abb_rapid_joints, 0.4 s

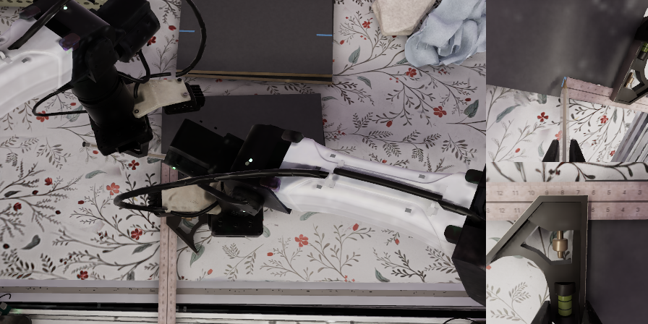R joints 66 127 99 -52 -5 -27, 181 35 39, -1 21 -98, 100 4 0, 26. L joints -36 114 89 -69 17 34, 260 154 82, -23 -19 -95, -90 -33 28, 7. Camera -7 -1 875, 30 1 -95, 1 -100 -1
T_ROB_R: MoveAbsJ [66.2,126.7,99.2,-52.3,-4.5,-26.8], vmax, fine, tool0;
T_ROB_R: g_MoveTo 25.9;
T_ROB_L: MoveAbsJ [-35.8,114.0,88.6,-69.2,16.5,33.9], vmax, fine, tool0;
T_ROB_L: g_MoveTo 7.1;

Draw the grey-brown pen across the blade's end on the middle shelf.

T_ROB_R: MoveAbsJ [66.2,126.8,99.2,-52.3,-4.5,-26.8], vmax, fine, tool0;
T_ROB_R: g_MoveTo 0.0;
T_ROB_L: MoveAbsJ [-36.0,114.3,87.3,-67.9,16.6,33.5], vmax, fine, tool0;
T_ROB_L: g_MoveTo 0.0;
